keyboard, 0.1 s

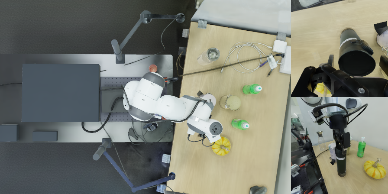R 404 1807 -148, 1 100 -2, 34 2 94, 88. Camera 2013, 3 100 1, 100 -3 0

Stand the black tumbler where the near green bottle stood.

> x4
